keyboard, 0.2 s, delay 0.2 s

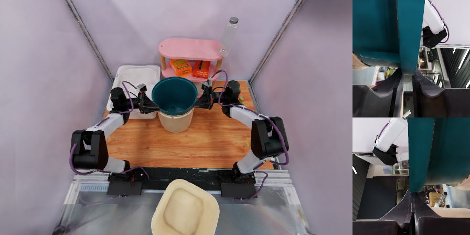R 88 566 409, -100 0 -6, 0 100 0, 0. L -106 572 398, 100 1 10, 0 -100 3, 11. Camera 859, -1 86 51, 100 2 0

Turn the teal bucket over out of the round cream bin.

R> d9 r10 s22 e1 L> d3 r10 s19 e1 x11
